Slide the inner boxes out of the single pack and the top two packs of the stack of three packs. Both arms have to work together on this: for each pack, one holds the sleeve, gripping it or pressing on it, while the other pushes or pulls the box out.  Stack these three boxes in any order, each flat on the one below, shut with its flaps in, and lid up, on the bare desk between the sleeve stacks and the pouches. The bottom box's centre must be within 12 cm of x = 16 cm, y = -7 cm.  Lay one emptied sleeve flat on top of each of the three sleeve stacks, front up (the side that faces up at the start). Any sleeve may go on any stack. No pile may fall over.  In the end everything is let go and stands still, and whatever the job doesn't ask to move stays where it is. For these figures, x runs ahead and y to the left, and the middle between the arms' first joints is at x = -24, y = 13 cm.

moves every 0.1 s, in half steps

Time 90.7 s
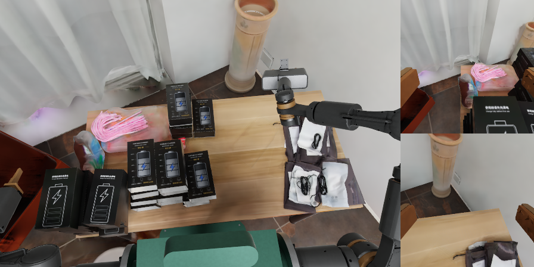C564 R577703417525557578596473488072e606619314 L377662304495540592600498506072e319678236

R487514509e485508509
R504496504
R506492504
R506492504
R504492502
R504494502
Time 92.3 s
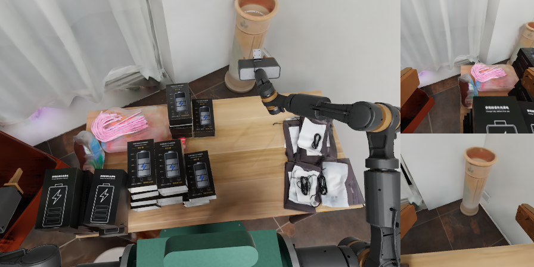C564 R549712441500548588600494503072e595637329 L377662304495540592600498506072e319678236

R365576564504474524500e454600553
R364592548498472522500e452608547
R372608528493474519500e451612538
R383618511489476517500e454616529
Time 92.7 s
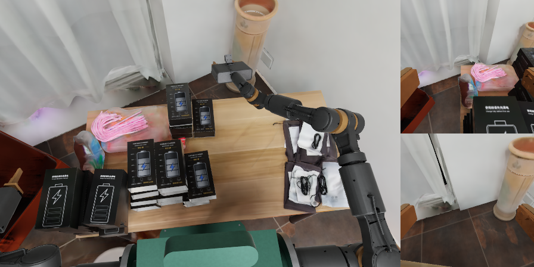C564 R520732449474548584596512524072e585660338 L377662304495540592600498506072e319678236

R398624494487478513500e456612519
R417626484483484509500e459606509
R436620475482488505500e462598501
R454608472484490503500e470584498
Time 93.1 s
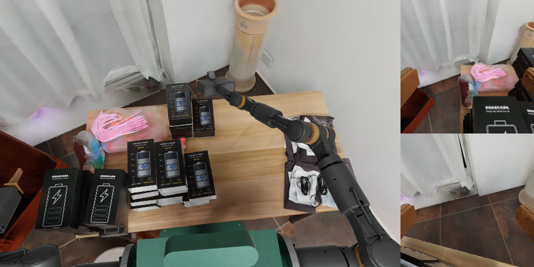C564 R503758446461555573592521533072e577682340 L377662304495540592600498506072e319678236

R470588476486496501500e474568494
R482566479488498499500e477548492
R489538487494498498500e490528495
R496514496e498514500
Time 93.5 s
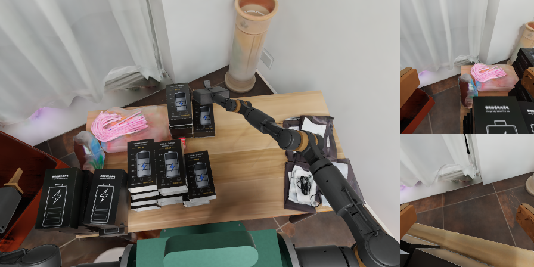C564 R499770442460561569591523533072e573691339 L377662304495540592600498506072e319678236

hold
hold
hold
hold
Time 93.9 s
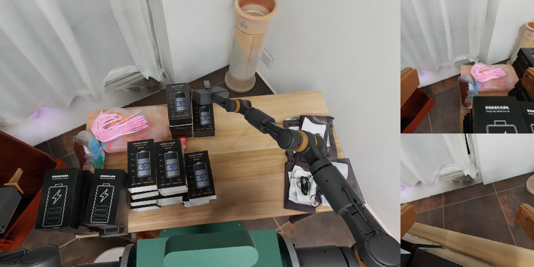C564 R499770442460561569591523533072e572692339 L377662304495540592600498506072e319677236

R500512500500500500488 L506502506498502502460
R500524500500500500488 L511504511496502504460
R500528500500500500495 L513504511496502504460
R500528500 L513504513496504504460
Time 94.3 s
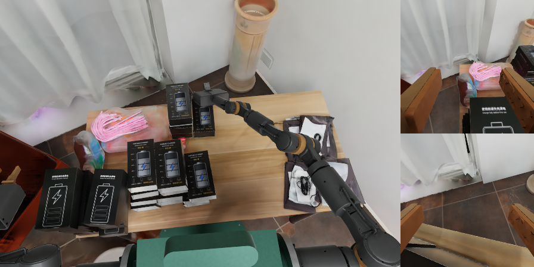C564 R499775442460561568591523533061e572696338 L380662306496542591600500504034e319674234

R500528498 L513506513496504504460
R500528498 L511506513496502504472
R501516488498498502500 L511504513496502504483
R502504476 L513506513496504504495
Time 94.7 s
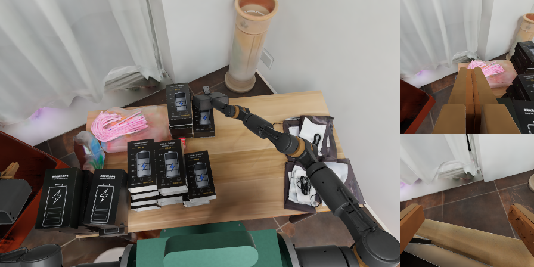C564 R498779440459560568591524534061e573699339 L382663309498544590600502501000e320670233

R504500472498498500500 L513506513496504504500
R504500472 L513506513496502504500
R504500472498496500500 L513504513494502504500
R504500472 L511504513494504504500
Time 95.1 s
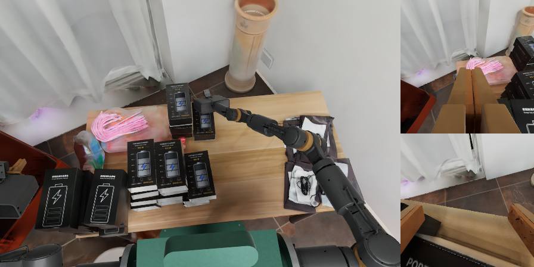C564 R499778434457561567590525535061e578692341 L386664312499547588600505499000e321665232

R506500476498498500500 L511506511496504504500e503486510
R504502474498496498500 L513506511496502504500e505482510
R504500472498494500500 L513508515496502504500
R502500474498494500500 L511506513496502504500
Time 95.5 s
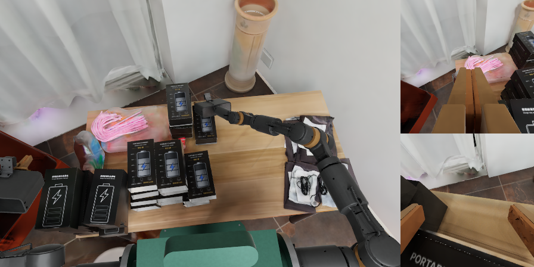C564 R500778429455562565589525538061e582688342 L388665314499550587600508496000e322661233

R504502478498496500500 L509504511496502504500
R502502478498496498500 L509504509496502502500
R502502480498496498500 L509504509496502502500
R501502486 L506502506
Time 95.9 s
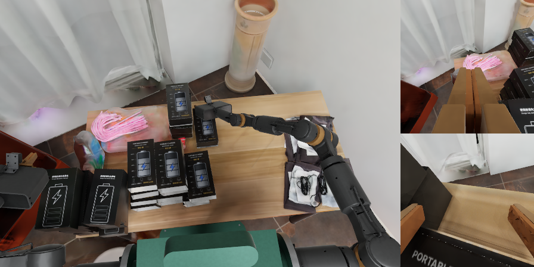C564 R500777425454562563588525539061e584686342 L390666316500552585599509494000e323657233

R501502486498496500500 L506502504498502502500
R501502484 L506502506
R501502486500496498500 L506502506498502502500
R499502486498494498500 L506502504
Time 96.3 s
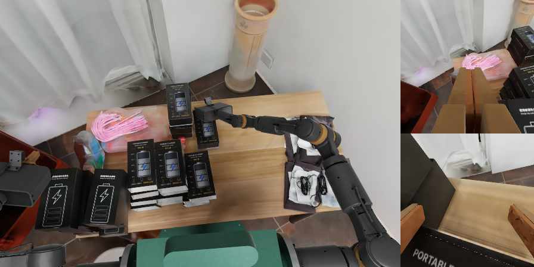C564 R500777422453563562587525541061e585685343 L392666318501553585599510493000e324656233

R501502488 L504502504e501496512
R501502490 L504502504498502502500e501498514
R501502490 L506504504
R501502490500496500500 L504502504
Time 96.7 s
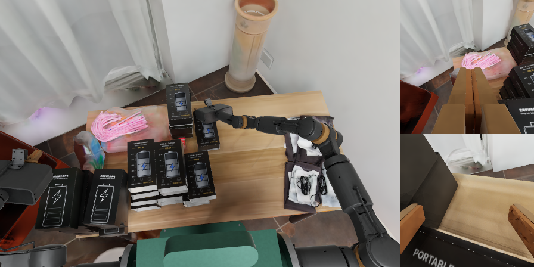C564 R500777420452563561587526542061e587684343 L392667319501554584599511492000e324655235

R501502490 L504502504
R501502492 L504502502
R501502492 L502500502498500502500
R500502494500496498500 L502500502
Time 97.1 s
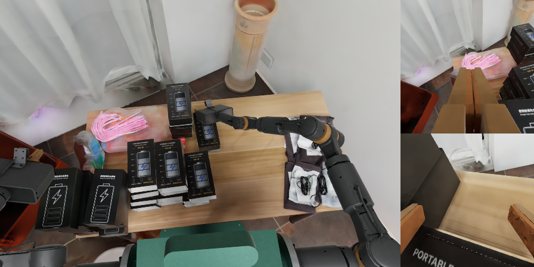C564 R500777419451563560586526543061e588684343 L393667319501554584599512492000e325653235

R500502494 L502500502
R500502494 L502500502e499504512
R500502494 L502502502e499504512
R501502492498498498500 L504504504498502502500
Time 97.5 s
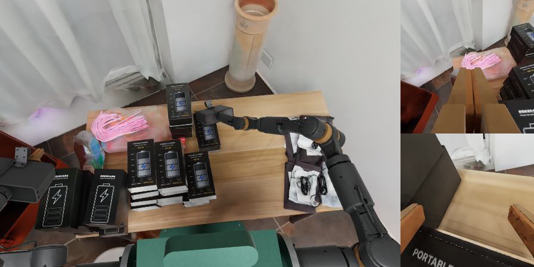C564 R501777418451564559586526544061e588683343 L394667320501555584599512491000e325653236

R499502492
R498502494 L502500502
R500502494500496500500
R500502494 L502500502
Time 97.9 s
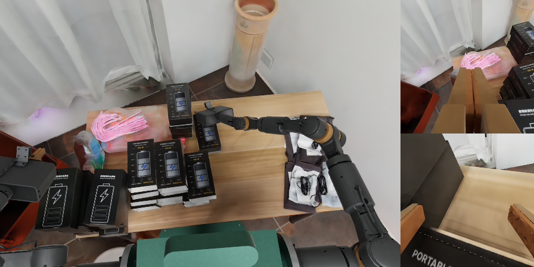C564 R500778417450564558585526545061e589683343 L394667320501555583599513491000e325652237

R500502494 L502502502
R500502496
hold
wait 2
R492500501500494498500 L506500504498502502500
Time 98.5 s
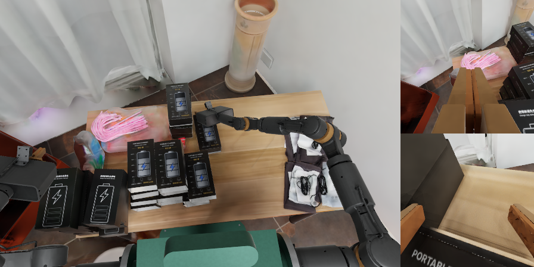C564 R500778417450564558585525546061e590683344 L395667320501555583599513490000e326652237

R482496505500490498500 L509502509
R489500491500490500500 L511504511496504504500
R500502478498492500500 L511504511496504504500
R502504472498492500500 L511504511496502504500
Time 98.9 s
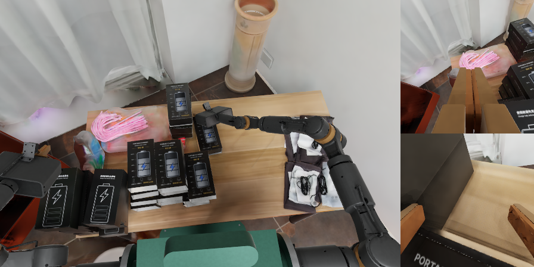C564 R498778414446565554582525552061e592685344 L397668323502558582598515488000e327648238

R502504472498490500500 L511506511496502504500
R502504478498492500500 L509504511
R502502478500490498500 L509502511498504502500
R500502472498486498500 L511504511496504504500
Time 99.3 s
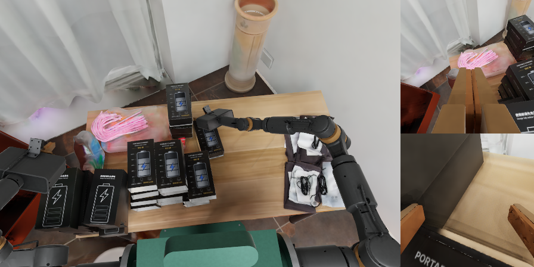C564 R498778409442565549578526557061e597686345 L399668325502559580598516485000e329645240

R500502472498486500500 L513504511496502504500
R500502472498486500500 L513504511496504504500e508486521
R502502480498490498500 L508504507e503496518
R502502480500494498500 L507504509496502502500
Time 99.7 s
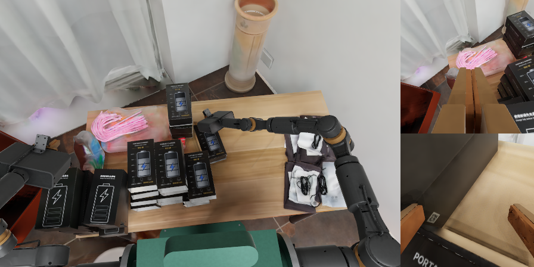C564 R498778404439566543573526563061e601687345 L402669327503562579597518483000e331642242

R502502474500492498500 L511504511496502504500
R504502472498492498500 L513504513496502504500
R504502470498492498500 L511504513496504504500
R503500480 L508504507
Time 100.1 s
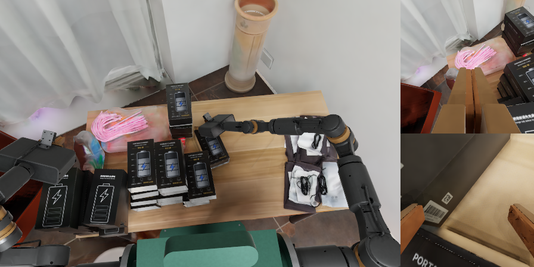C564 R499778398437567539570526566061e604686345 L404670330503564577596520480000e333638244

R505502482500494500500 L508504507498502502500
R506502476500490500500 L511504511498502504500
R508502473498490498500 L513504511496502504500
R508502473498492498500 L513504511496504504500
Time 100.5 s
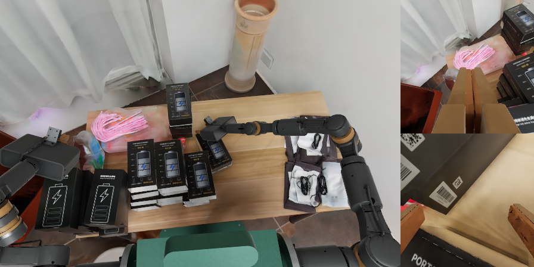C564 R500778393436568535566527570061e607686345 L407670332503566575595521478000e336635246

R503500484 L507502509
R507500483500496498500 L507502509498502502500
R510500475498494498500 L511504511496502502500
R512502475498492498500 L511504511496502504500
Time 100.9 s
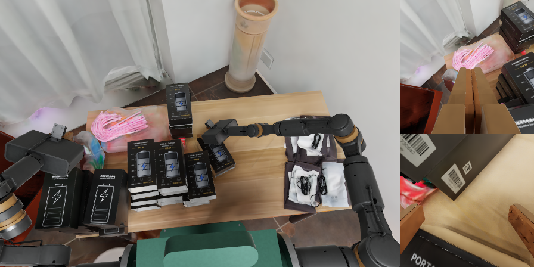C564 R502778389435569532564527572061e609685345 L408671334503567574595522476000e338632248

R512502475500494498500 L511504511496504504500
R507500484 L508504507
R509502487 L508504507498502502500
R516502479498498498500 L511504511498502504500
